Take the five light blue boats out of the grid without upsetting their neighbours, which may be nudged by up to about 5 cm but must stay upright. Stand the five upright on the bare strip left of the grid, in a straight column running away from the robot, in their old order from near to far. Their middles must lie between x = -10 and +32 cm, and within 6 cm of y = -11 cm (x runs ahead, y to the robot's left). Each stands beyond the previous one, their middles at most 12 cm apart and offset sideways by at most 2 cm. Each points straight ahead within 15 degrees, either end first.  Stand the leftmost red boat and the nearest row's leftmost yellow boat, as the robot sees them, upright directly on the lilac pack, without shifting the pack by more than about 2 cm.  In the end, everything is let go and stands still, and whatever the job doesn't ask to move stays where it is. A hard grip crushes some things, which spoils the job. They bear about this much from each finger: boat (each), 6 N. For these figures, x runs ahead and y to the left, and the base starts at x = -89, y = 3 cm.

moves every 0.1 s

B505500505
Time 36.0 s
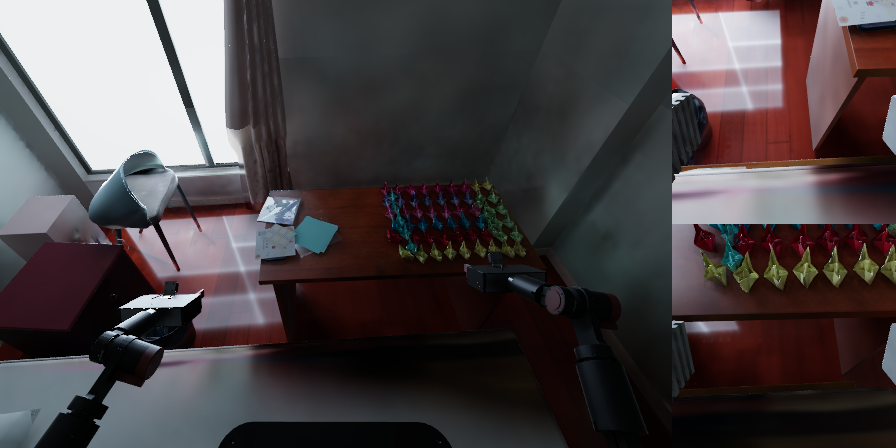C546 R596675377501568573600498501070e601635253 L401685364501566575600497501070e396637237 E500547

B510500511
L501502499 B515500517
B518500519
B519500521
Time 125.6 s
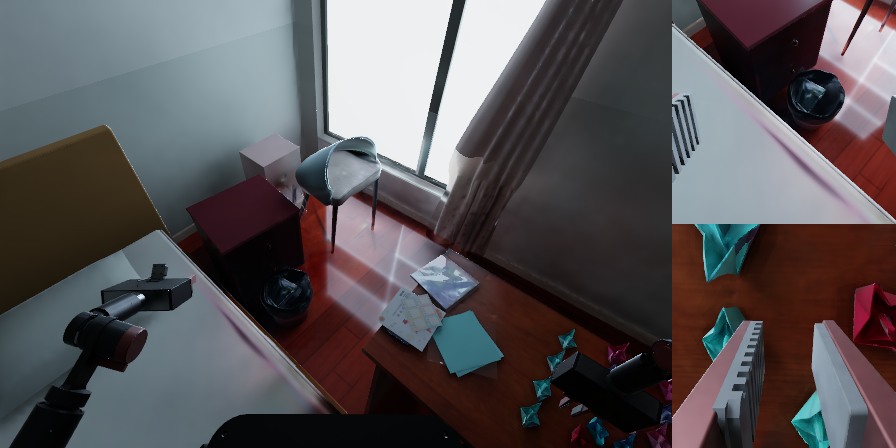C546 R630697299501600501575500434018e642620228 L403666363500566575600497502070e397635238 E500547

R495501492
R493501490
R492501488500499499500
R493501488
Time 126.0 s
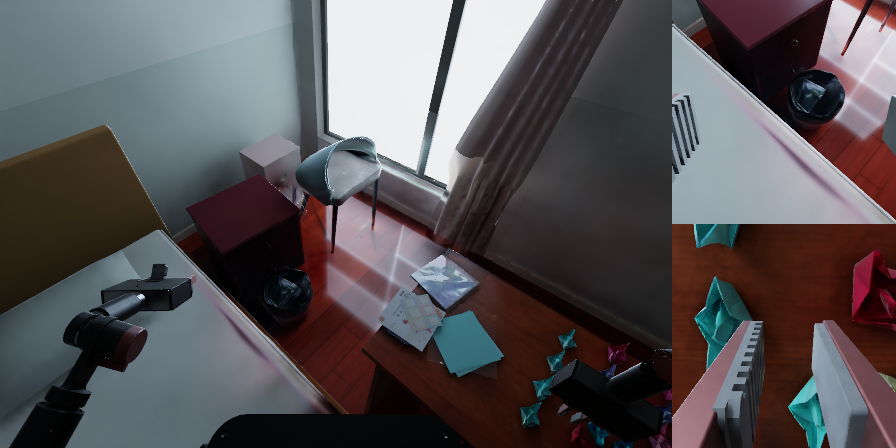C546 R628697295502600501576500435018e642620225 L403666363500566575600497502070e397635238 E500547

R493501487
R492501487501500500500
R492501488
R492501488
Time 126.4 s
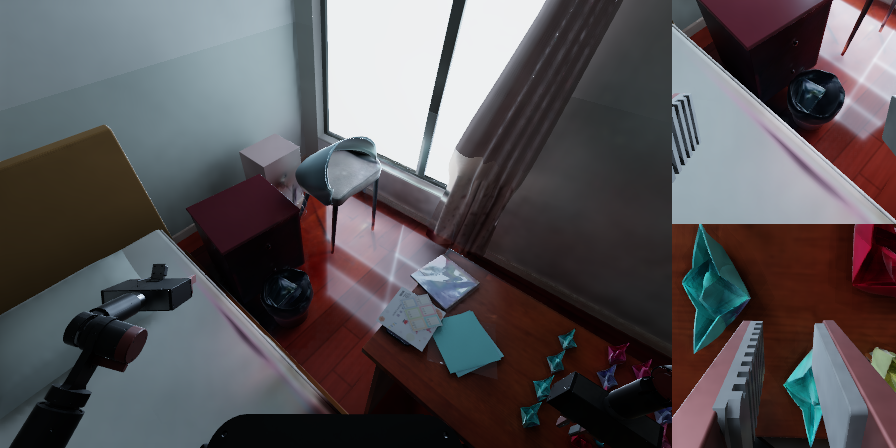C546 R624697289502600502576500435018e642619220 L403666363500566575600497502070e397635238 E500547

R495501492
R495502492500500499500
R494502490
R493501488
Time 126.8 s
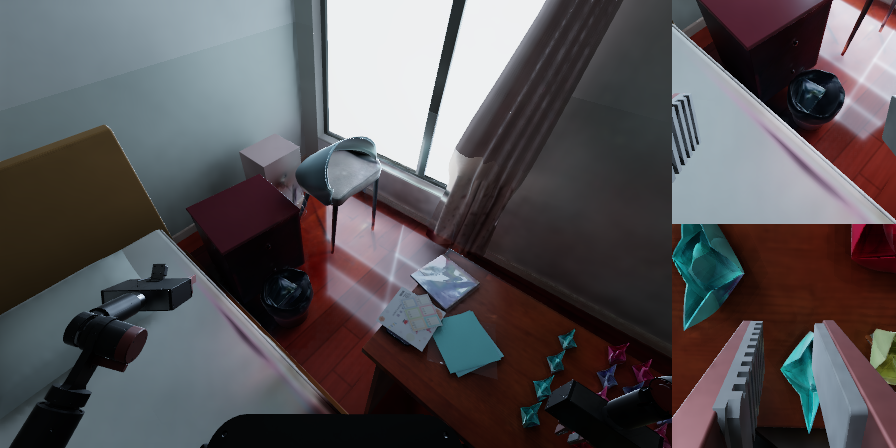C546 R622698286503600502576499434018e641618216 L403666363500566575600497502070e397635238 E500547

R492501487501499500500
R492502488e494500486
R492502488e493501487
R492501488500500499500
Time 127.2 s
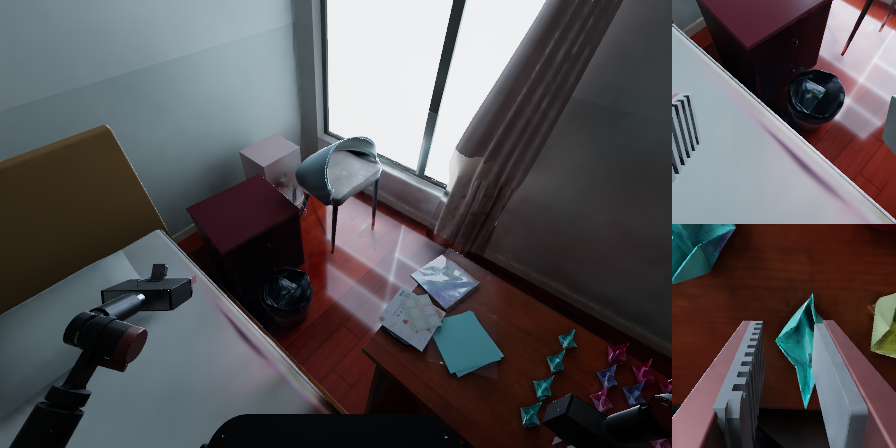C546 R619698281503600503576500435018e640618211 L403666363500566575600497502070e397635238 E500547

R492501488
R495501492
R496502492
R495502492
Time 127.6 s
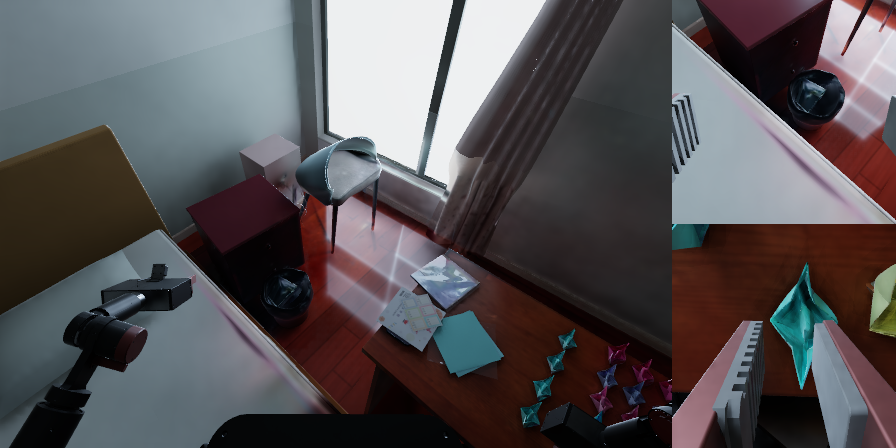C546 R617699277504600503576499435018e639617208 L403666363500566575600497502070e397635238 E500547

R494501491501500500500
R495501492
R495501492
R496501494
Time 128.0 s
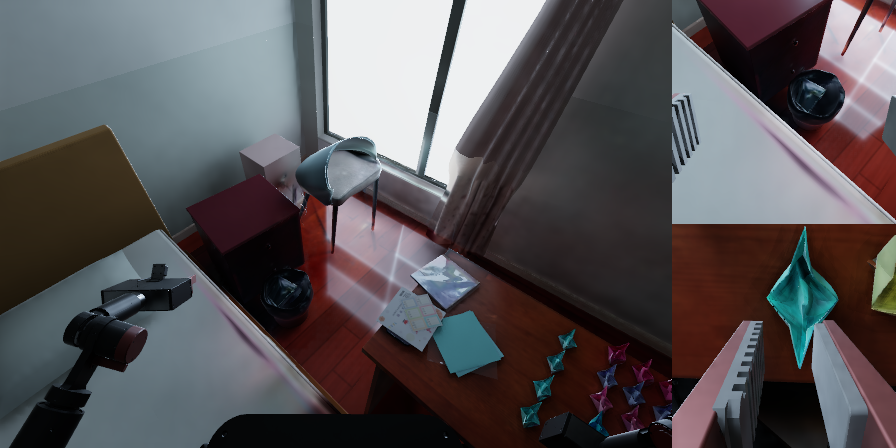C546 R615699274504600504576500435018e639616206 L403666363500566575600497502070e397635238 E500547

R496501494
R497501495
R497501495
R497501496
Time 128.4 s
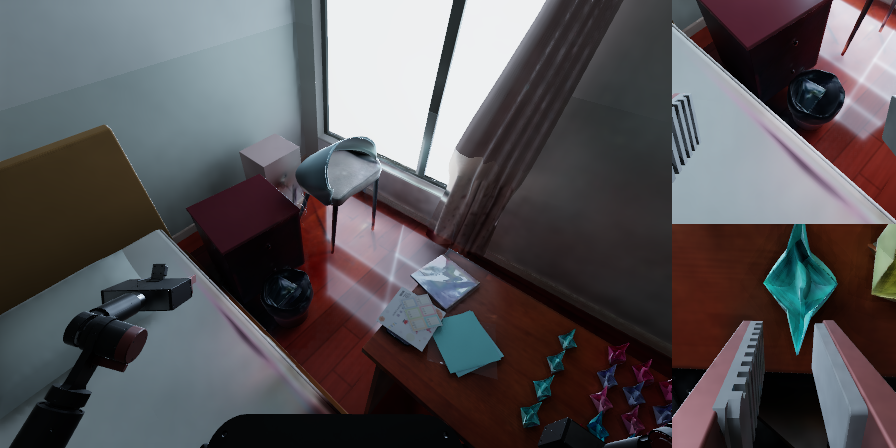C546 R613699272504600504576500435018e638616204 L403666363500566575600497502070e397635238 E500547

R497501496500500499500
R497501496
R497501496
R498501496
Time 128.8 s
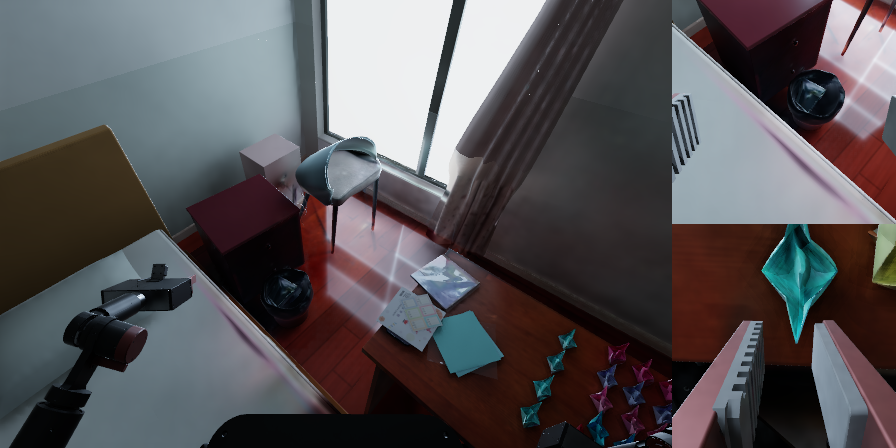C546 R612699270505600504576499435018e637616203 L403666363500566575600497502070e397635238 E500547

R498501496
R498501496
R497501497
R497501497
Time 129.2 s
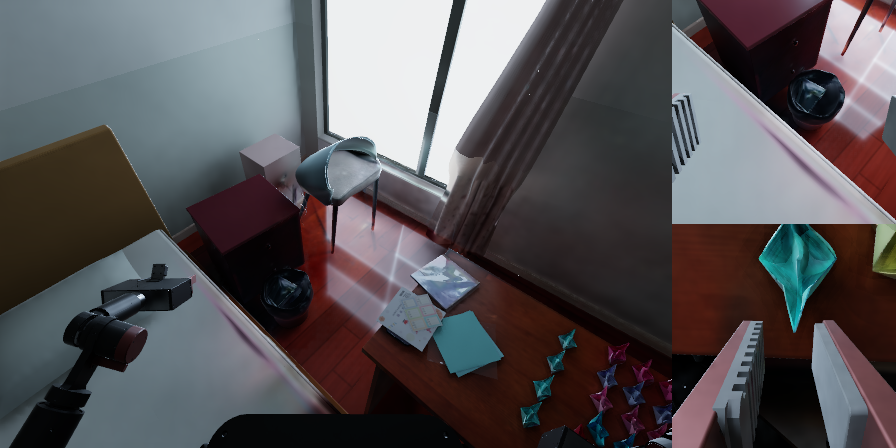C546 R611699269505600504576499435018e637615202 L403666363500566575600497502070e397635238 E500547

R497500496
R498500497501500500500
hold
hold
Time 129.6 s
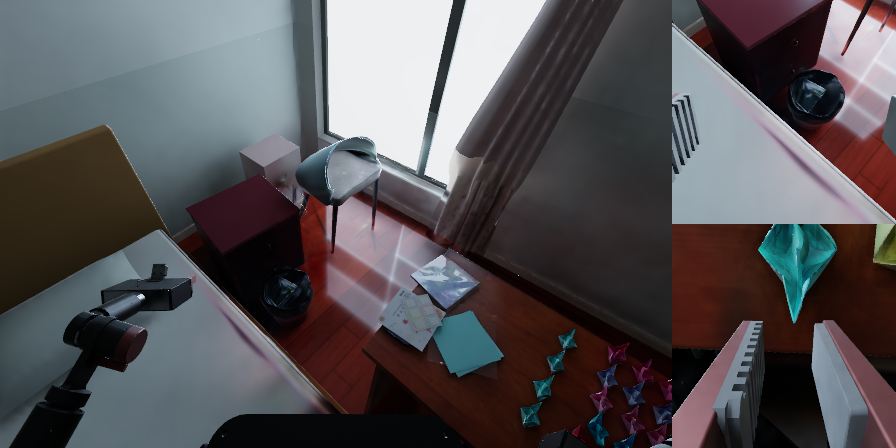C546 R611699268505600505576500435018e637615200 L403666363500566575600497502070e397635238 E500547

hold
hold
R501510499e498501499
R501526496e495503497
R501528494e494503497
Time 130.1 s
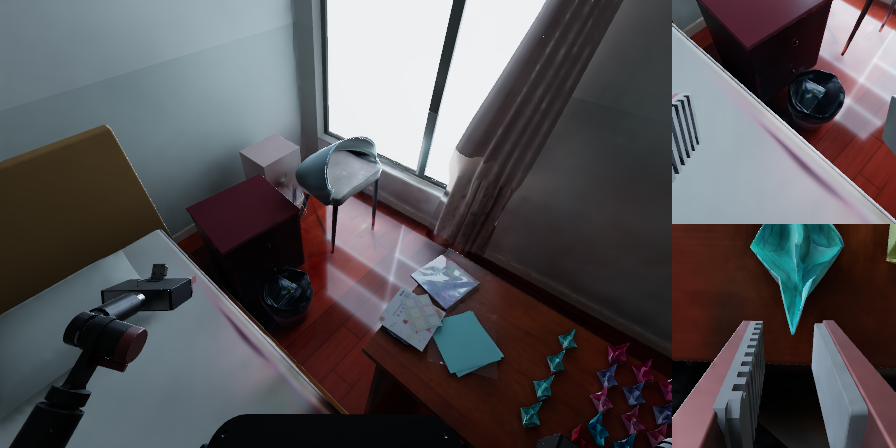C546 R611706267505600505576500435018e636615200 L403666363500566575600497502070e397635238 E500547

R500514497e497502498
R500504500
R500501500
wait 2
R501502500
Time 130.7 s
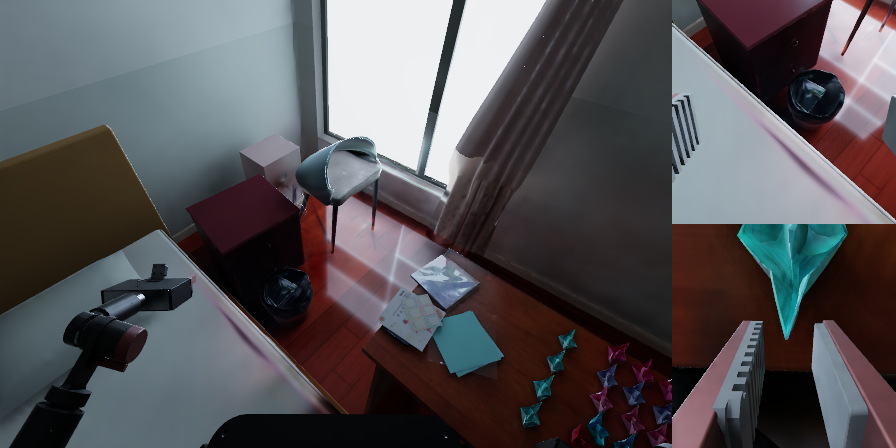C546 R611708267505600505576500435018e635615199 L403666363500566575600497502070e397635238 E500547

R500504500
R500504500
R500504501500499500500
R501505501
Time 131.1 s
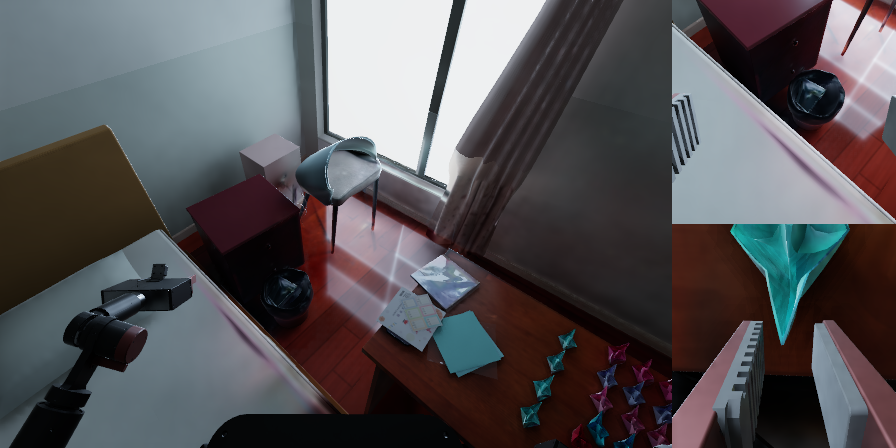C546 R611710266505600505576500435018e635616200 L403666363500566575600497502070e397635238 E500547

R500505501
R500504500
R500502500
hold
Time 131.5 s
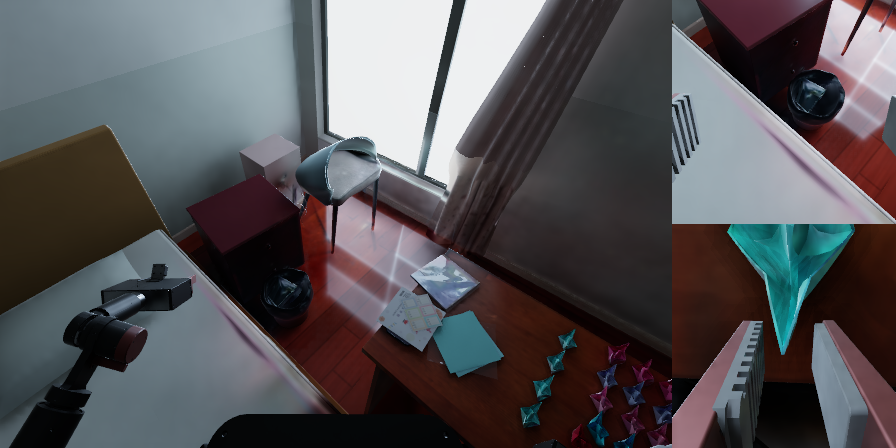C546 R611711266505600505576500435018e635616200 L403666363500566575600497502070e397635238 E500547

hold
hold
R500501500500500500488
R500501500500500500488
hold
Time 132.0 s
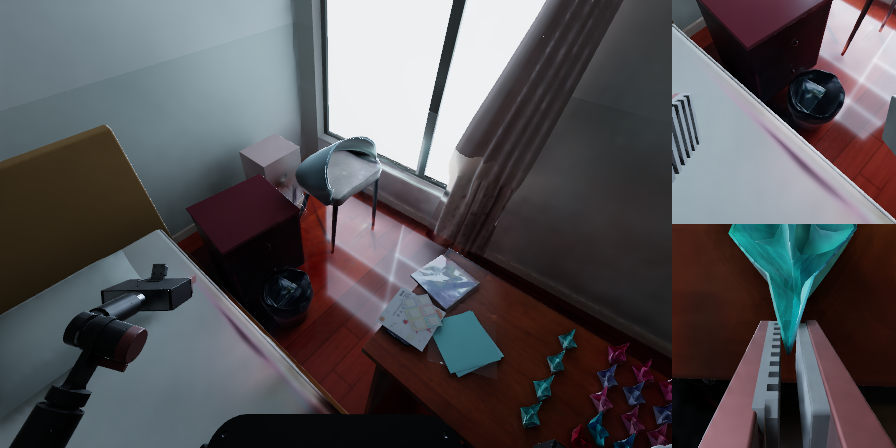C546 R611711266505600505576500435005e635616200 L403666363500566575600497502070e397635238 E500547

hold
hold
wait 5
R500487501e503498499
R500463501e510492498
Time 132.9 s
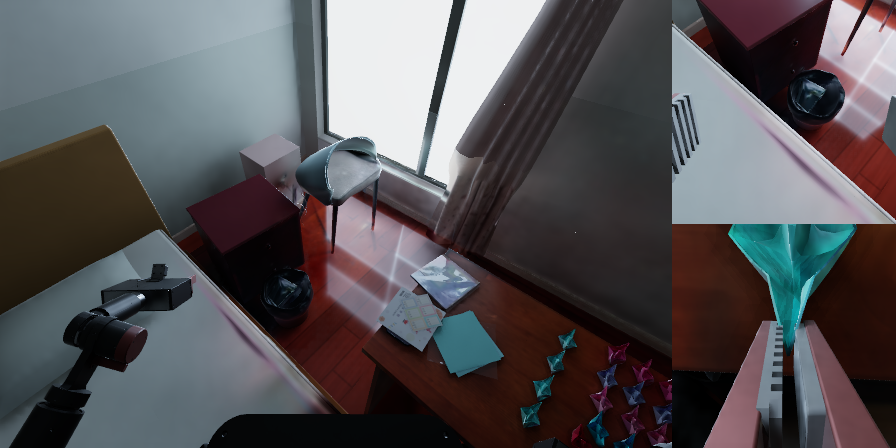C546 R611706267504600505577500436004e635616200 L403666363500566575600497502070e397635238 E500547

R501459500e512491498
R501480499e506495499
R501496499
hold
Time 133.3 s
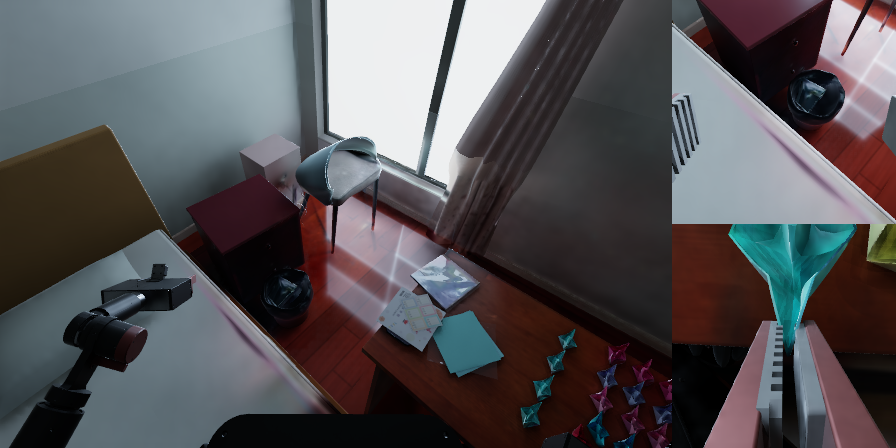C546 R611699267505600505577500436004e636615200 L403666363500566575600497502070e397635238 E500547

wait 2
R491507505500502500500e490510505
R470521518500506500500e468530517
R449527530500507500500e452542529
R453518528501505500500e459532528
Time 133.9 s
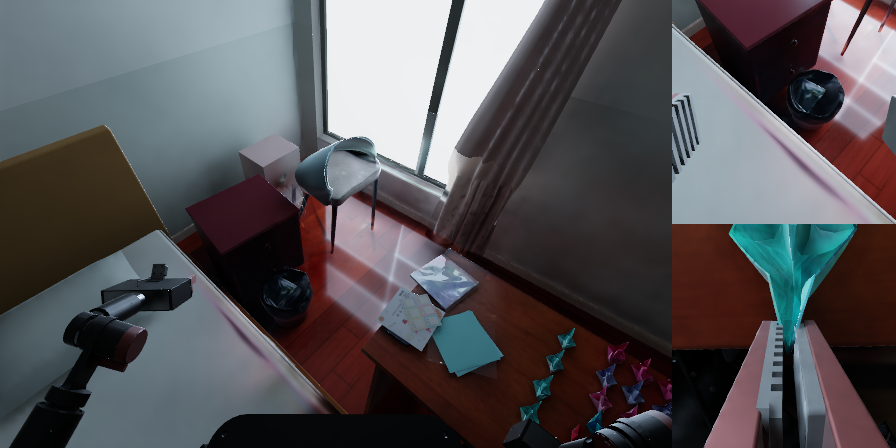C546 R598706275505600505572500430004e626624206 L403666363500566575600497502070e397635238 E500547

R477506514e481513513
R495501503
hold
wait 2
R500502501
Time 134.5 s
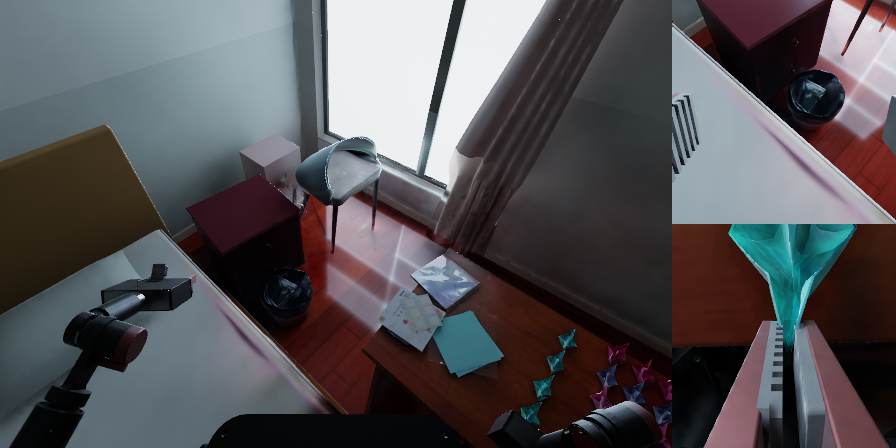C546 R594707277505600505571500429004e622627209 L403666363500566575600497502070e397635238 E500547

R500504500
R500505500
R500505500
R500504500
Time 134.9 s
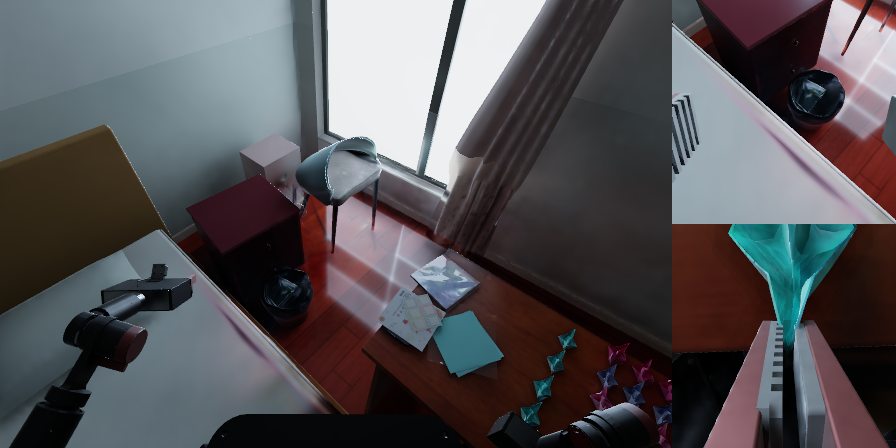C546 R595709276506600505570500429004e621627209 L403666363500566575600497502070e397635238 E500547

R500504500
R500504500
R500503500
hold
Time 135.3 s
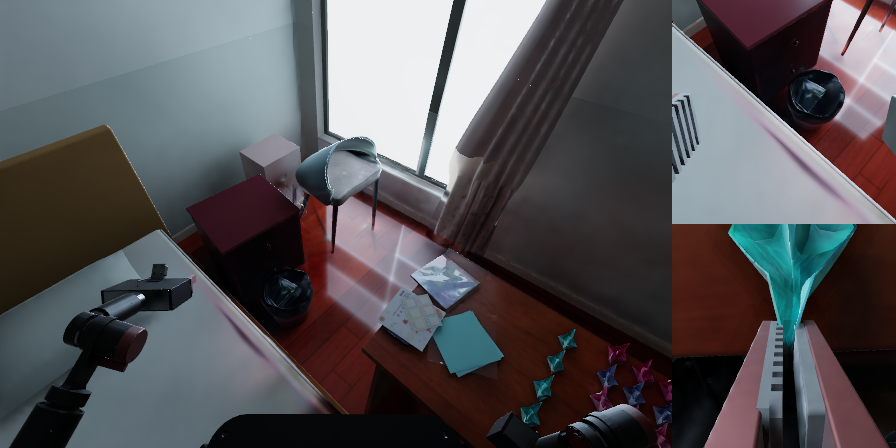C546 R595710276506600505570500429004e621627209 L403666363500566575600497502070e397635238 E500547

hold
hold
hold
R500494500500499500514
R500488500500499500514
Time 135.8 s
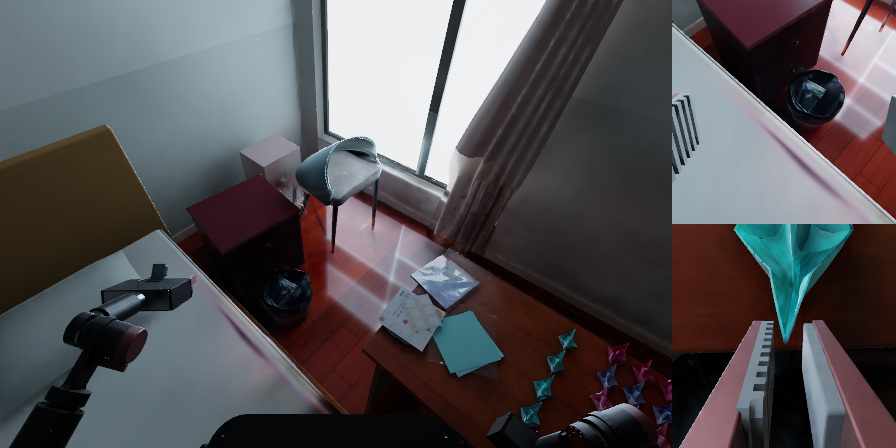C546 R594709276505600505571500430014e621627209 L403666363500566575600497502070e397635238 E500547

R500487500500500500507
R500487500
R500486500
R500487500
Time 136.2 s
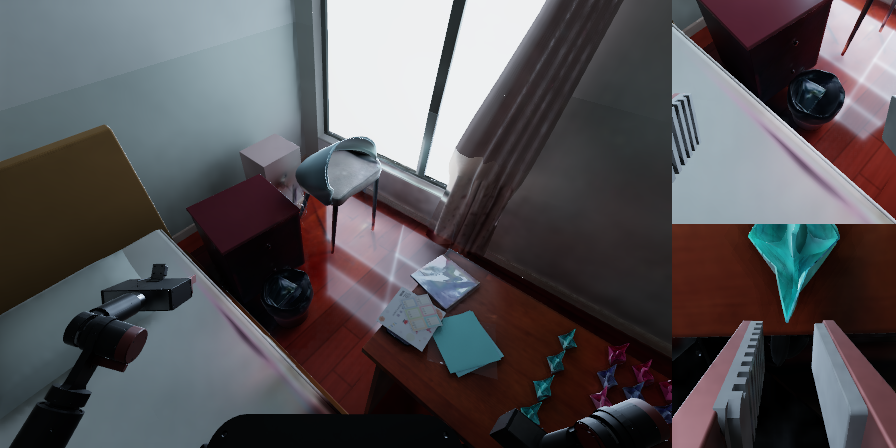C546 R594703277505600505571500430018e622627209 L403666363500566575600497502070e397635238 E500547

R501493500
hold
hold
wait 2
R502501498500499500500e501499498
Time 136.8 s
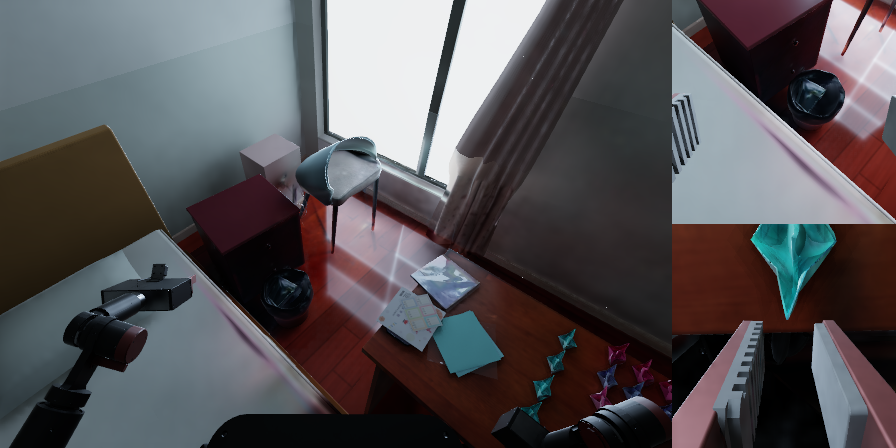C546 R595702276505600505571500430018e623626209 L403666363500566575600497502070e397635238 E500547

R508504492499495501500e506495492
R516506484498491501500e512489485
R524507478498487501500e517483479
R530507475498484502500e521477475
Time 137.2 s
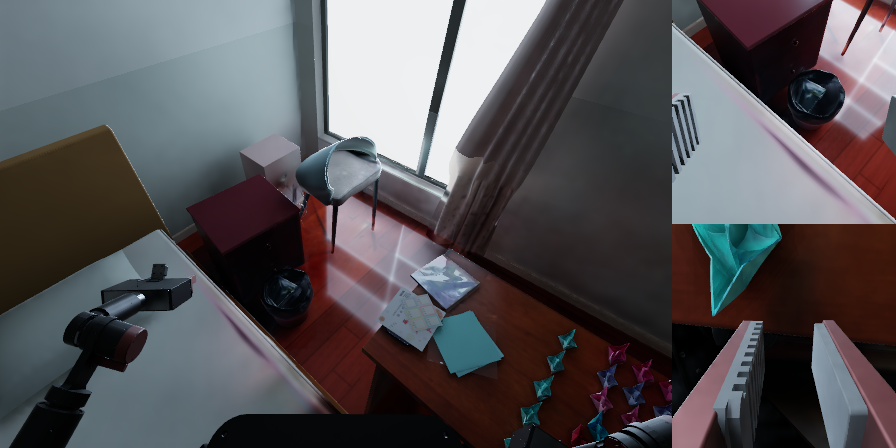C546 R602704270503600504582500443018e628621202 L403666363500566575600497502070e397635238 E500547

R535505473499482501500e524472474
R538501474500481500500e525468474
R540498476500480500500e524466477
R539495480501481500500e523466481
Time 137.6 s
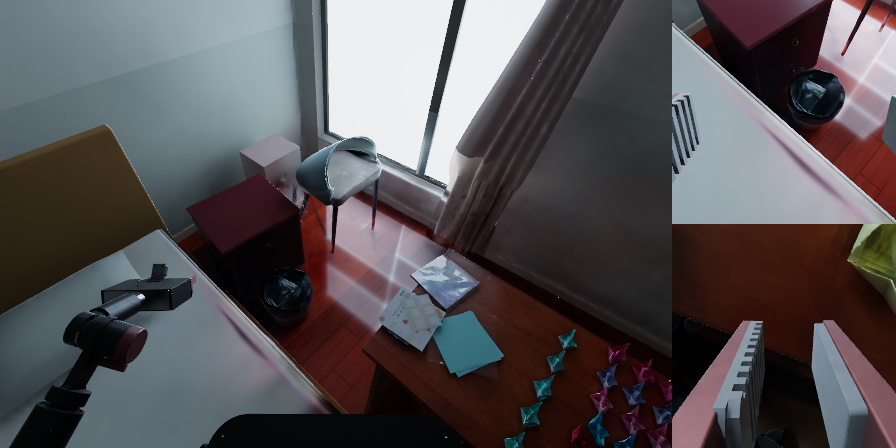C546 R616704261501600504594501466018e637609193 L403666363500566575600497502070e397635238 E500547

R536493484502483499500e521467485
R530492488502485499500e517472489
R523493493501489499500e513479494
R513496496500494499500e508488498
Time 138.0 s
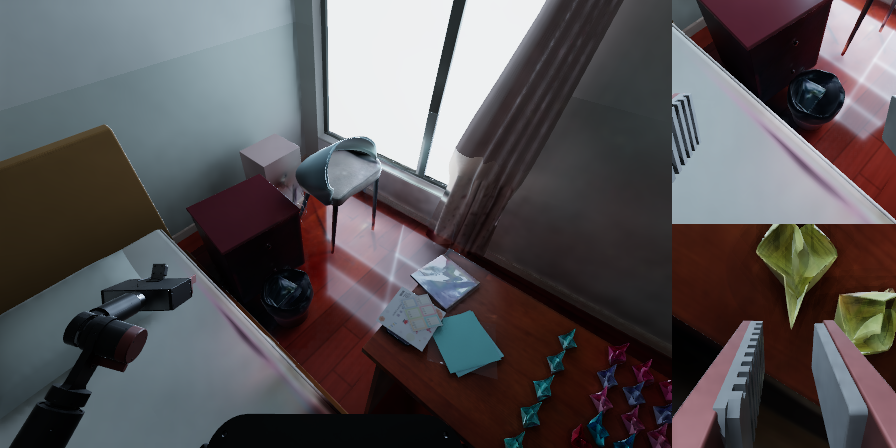C546 R629701256501600507599500488018e645597188 L403666363500566575600497502070e397635238 E500547

R505499498e503496499
hold
hold
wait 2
R499508500500502500500e495505499
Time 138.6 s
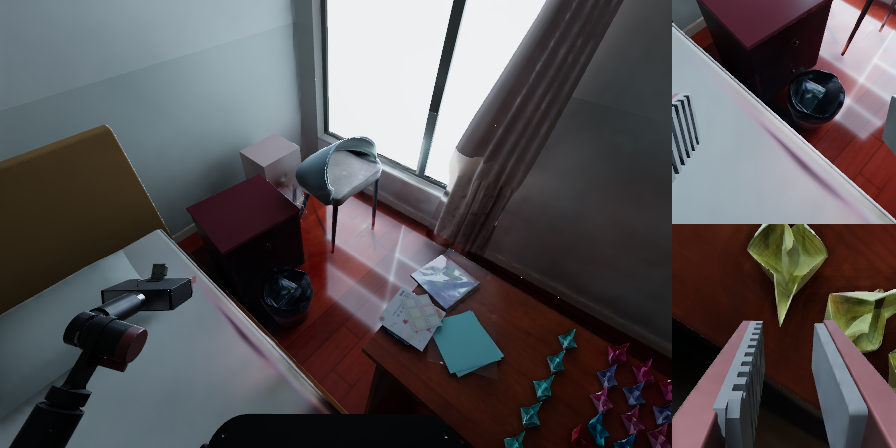C546 R630701255502600507599499489018e645597188 L403666363500566575600497502070e397635238 E500547

R498521499500507500500e486514498
R496524498500508500500e484516498
R496513499501504500500e492508499
R498503500
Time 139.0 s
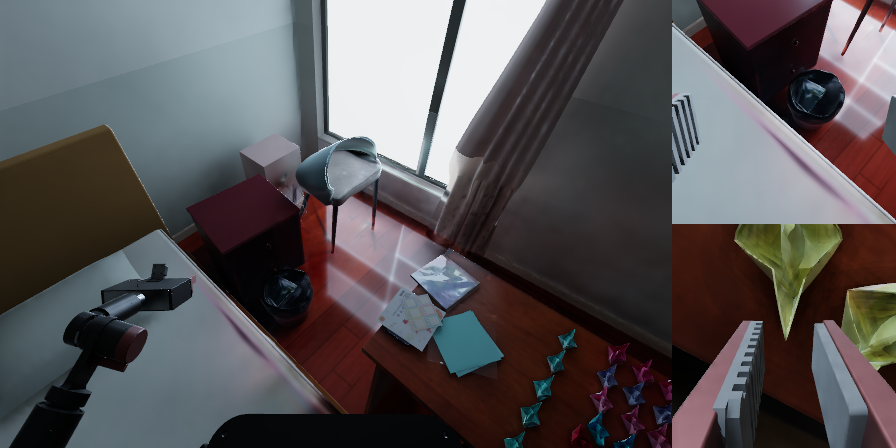C546 R629708255502600507598499482018e641601187 L403666363500566575600497502070e397635238 E500547

hold
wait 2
R500502500
R500504500
R500504500
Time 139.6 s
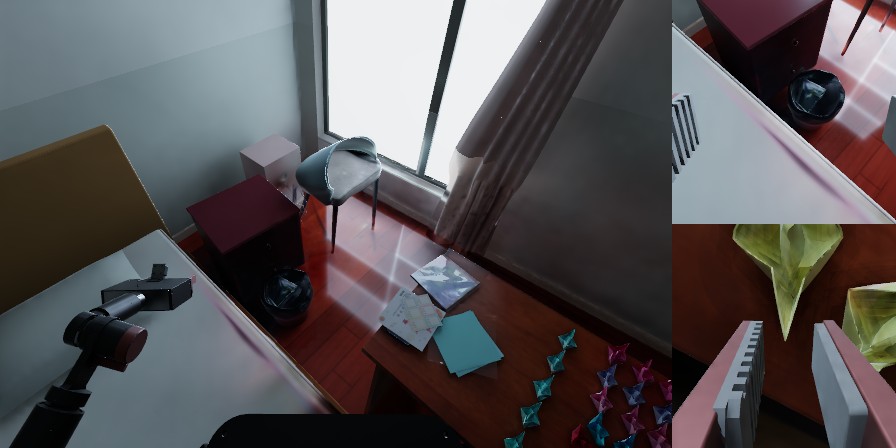C546 R629709255502600507598499481018e640601187 L403666363500566575600497502070e397635238 E500547

R500504500
R500505500
R500505500
R499504500
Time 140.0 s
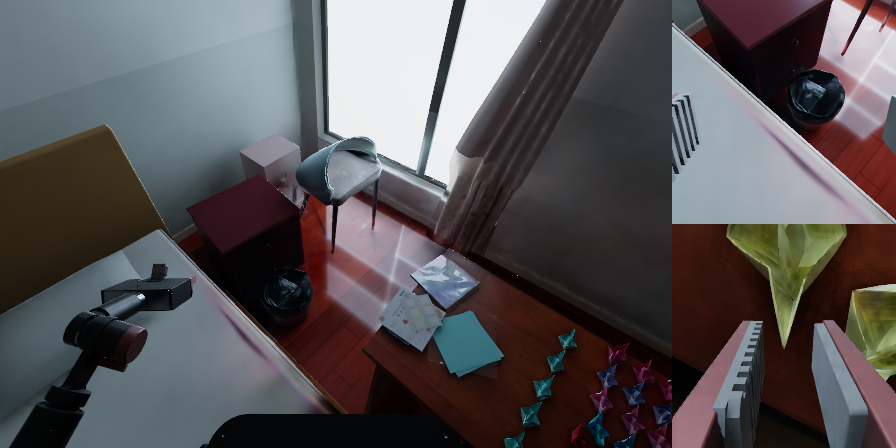C546 R629710255502600507598499481018e640602188 L403666363500566575600497502070e397635238 E500547

R499502500
hold
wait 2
R500500502
R500500503499499500500
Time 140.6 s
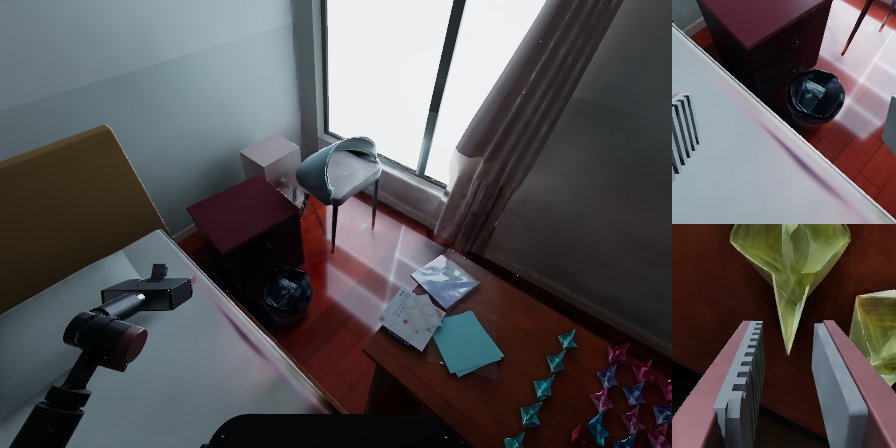C546 R629711255502600508598499481018e640602188 L403666363500566575600497502070e397635238 E500547

R500501502
hold
hold
hold
hold
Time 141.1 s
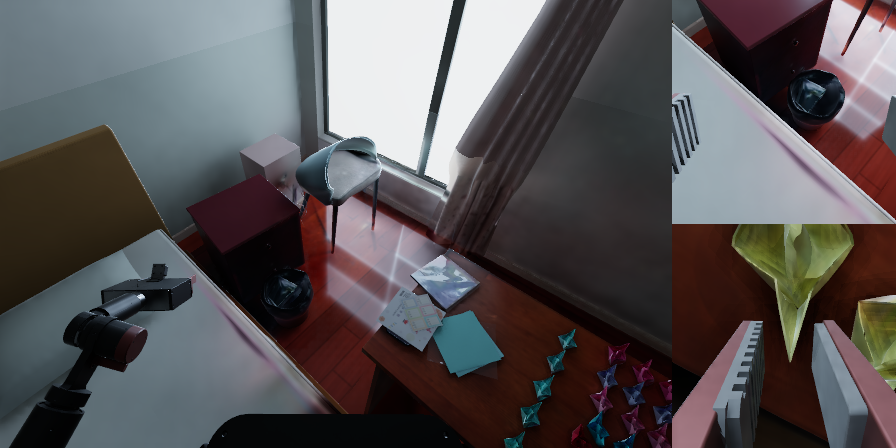C546 R629711256502600507598499482018e640603189 L403666363500566575600497502070e397635238 E500547

R500500500500500500490
R500500500500500500490
hold
hold
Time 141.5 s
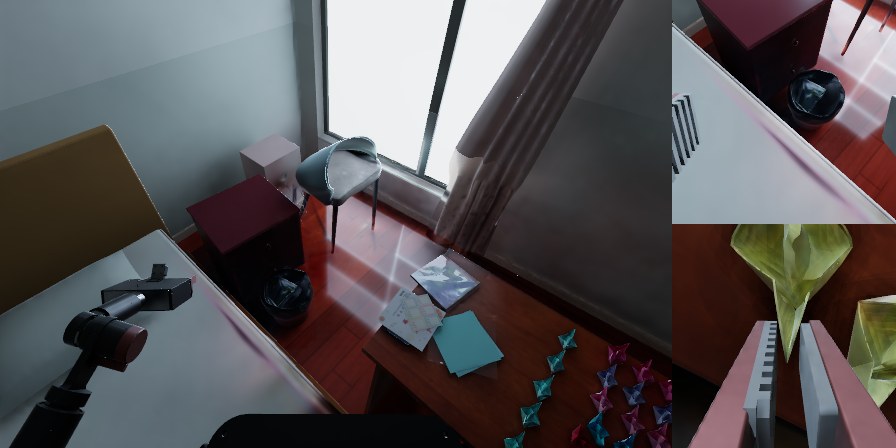C546 R629711256502600507598499482008e640602188 L403666363500566575600497502070e397635238 E500547

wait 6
R501489500e504494497
R502465501e512481494
R501449500e518472492
R499458498e514476494
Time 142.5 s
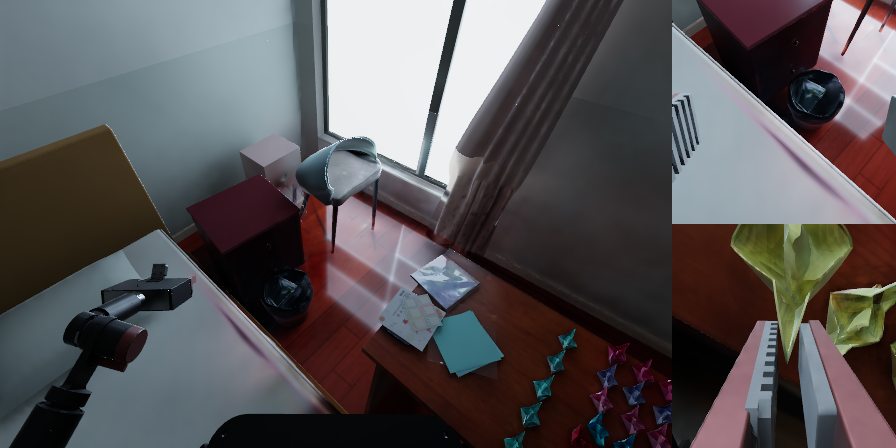C546 R629696256502600508598499482008e644597187 L403666363500566575600497502070e397635238 E500547

R499482498e506488497
R501497499
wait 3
B504503500
B507507500
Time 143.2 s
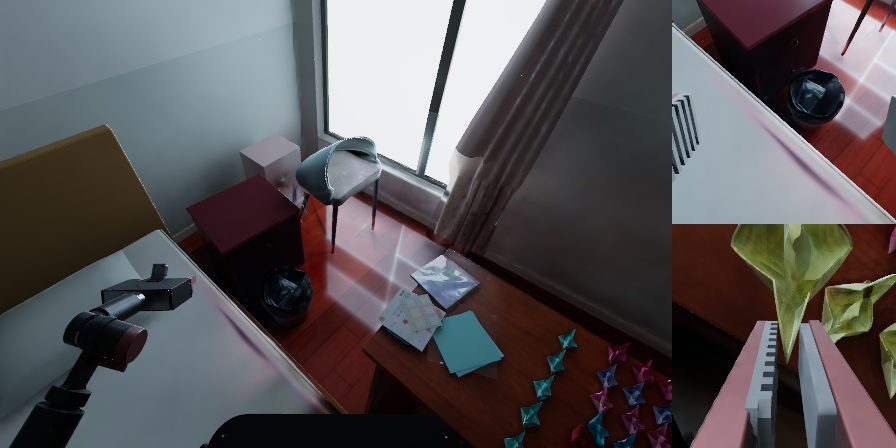C546 R629693256502600507598499483008e646594187 L403666363500566575600497502070e397635238 E500547

B510510500
B513513500
B513513500
B513513500
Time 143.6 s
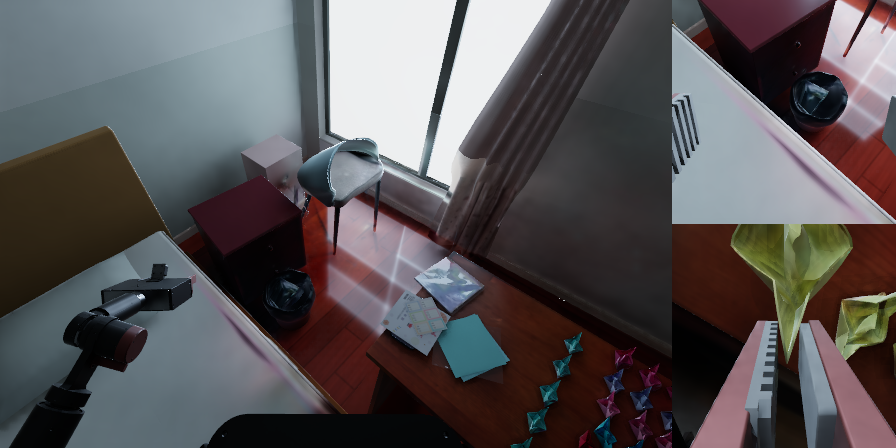C546 R625697261502600507599499483008e642598191 L399670367500566575600497502070e393639242 E500547

B513513500
B513513500
B513513500
B512514500
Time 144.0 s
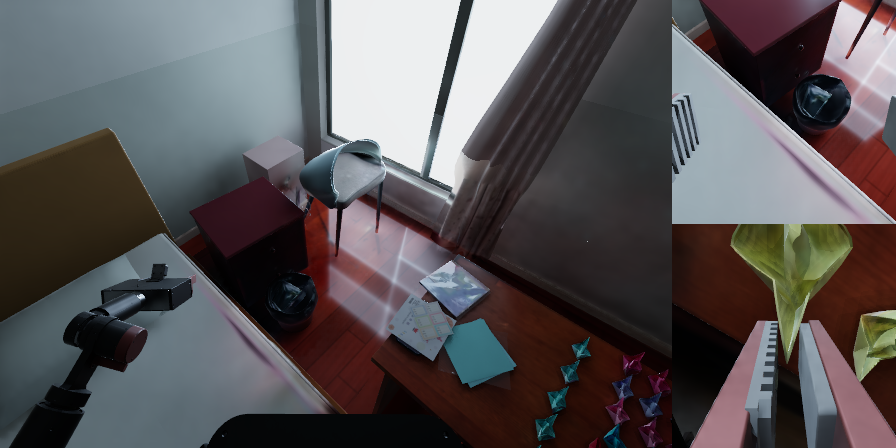C547 R628696255502600507598499482008e644596185 L403669363501566575600497501070e396638239 E500547

B512514500
B512514500
B512514500
B512513500
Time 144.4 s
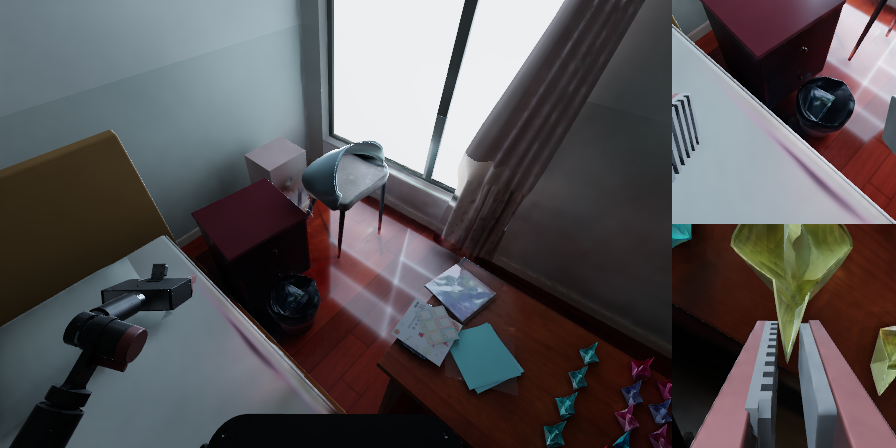C547 R629697256502600507599499484008e647598187 L403670361500566575600497503070e398639236 E500547

B512513500
B512513500
B512514500
B512514500
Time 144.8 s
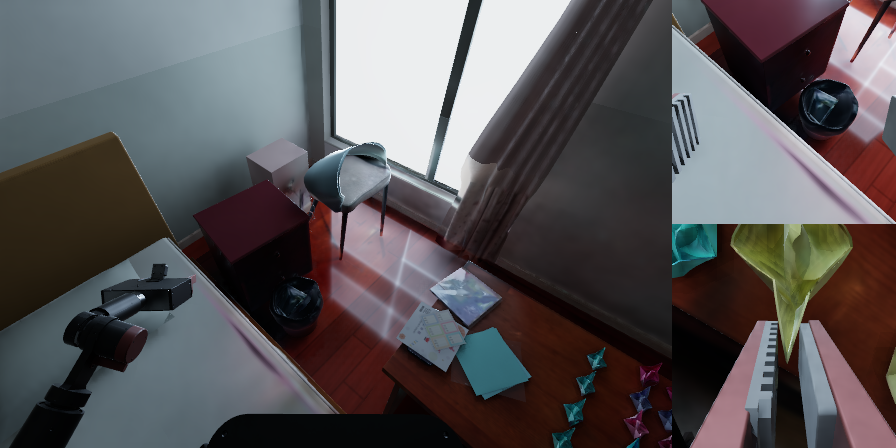C546 R628695257502600507598499483008e645596188 L402668364500566575600497502070e396637239 E500547

B512514500
B512514500
B512514500
B512514500
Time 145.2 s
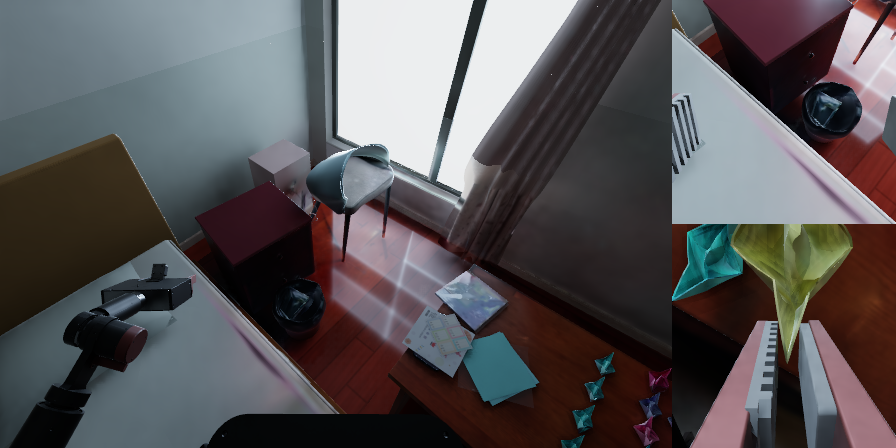C546 R630695257502600507598499483008e647596188 L404668364500566575600497502070e398637239 E500547

B513514500
B513514500
B513514500
B512514500
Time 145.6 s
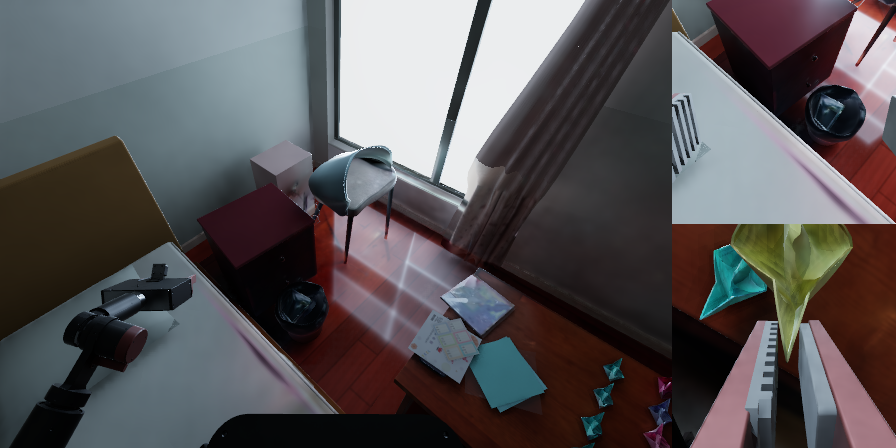C547 R630695253502600507598499482008e647596183 L405668360500566575600497502070e398637235 E500547

B512513500
B512513500
B512513500
B509510500
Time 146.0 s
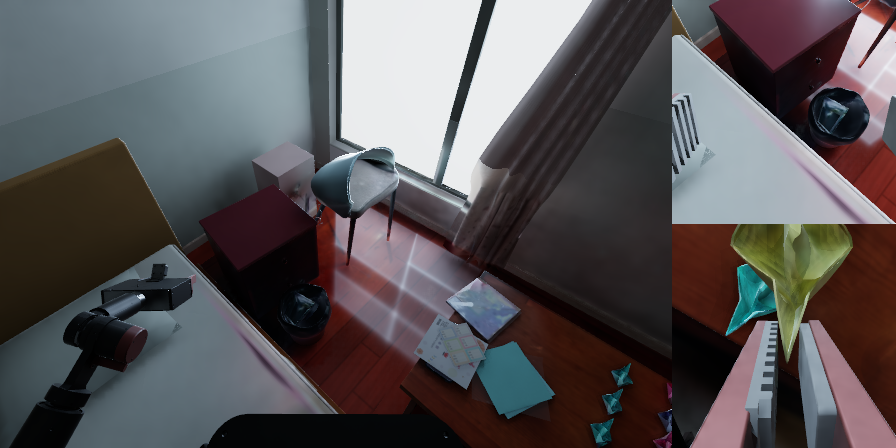C546 R630701255502600507598499482008e647602186 L405674363501566575600497502070e398643238 E500547

B505507500
hold
hold
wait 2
R500500503e500502501
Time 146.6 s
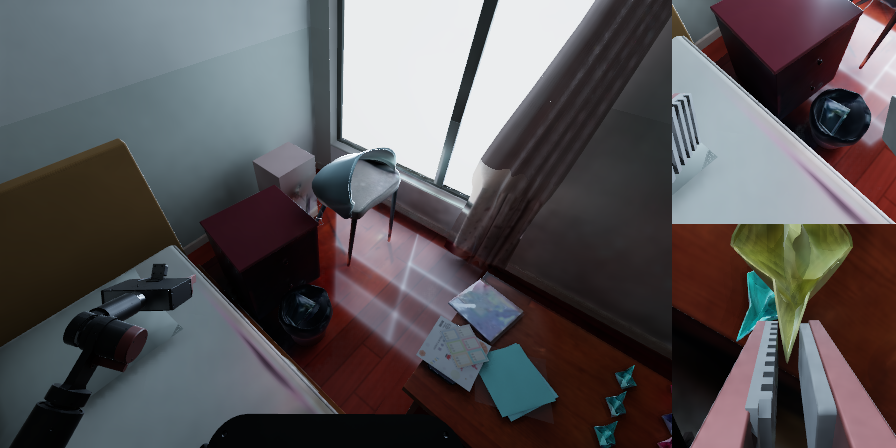C547 R624696253502600507598499482008e641597183 L399669361501566575600497501070e392638236 E500547

R500499512e500509507
R501497525501499500500e499519516
R502493537e498527525
R501489544500498500500e499532534
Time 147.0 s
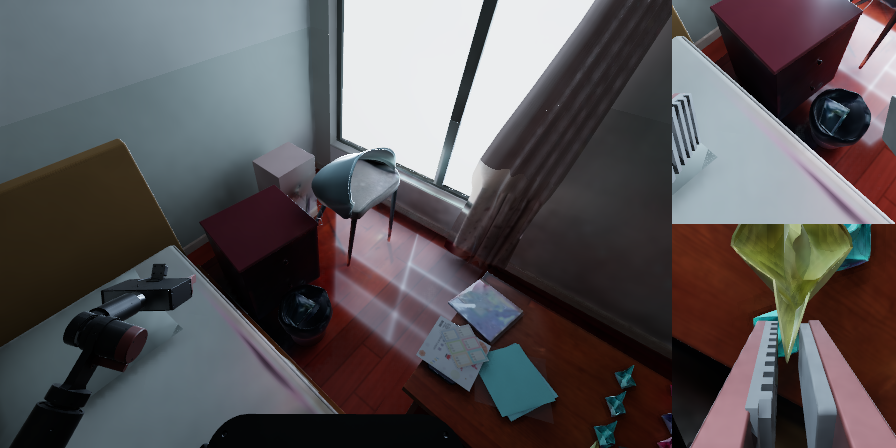C547 R625694264502600507598499483008e640605191 L399669361501566575600497501070e392638236 E500547

R500484550500497500500e498534542
R499479552e498532547
R499475552501498500500e498527550
R499471548501497500500e498521551
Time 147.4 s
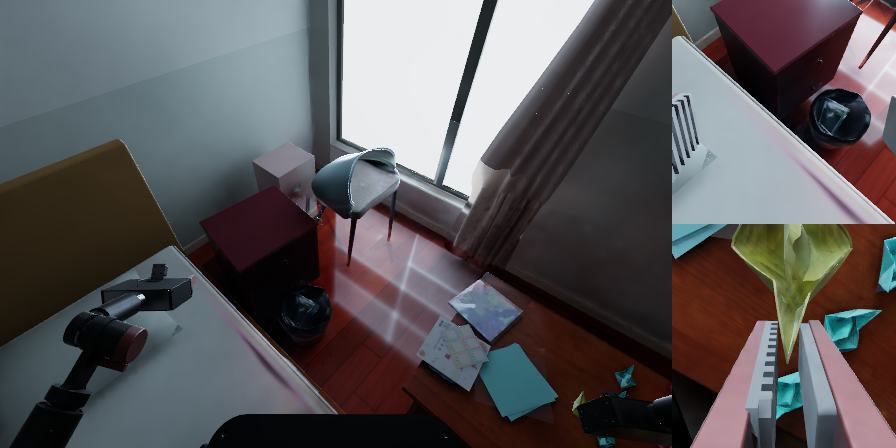C547 R625685284502600507599499486008e640617210 L399669361501566575600497501070e392638236 E500547

R499470542501497500500e498516548
R498472534500497500500e499511542
R498477525e499506533
R499485515e499503519
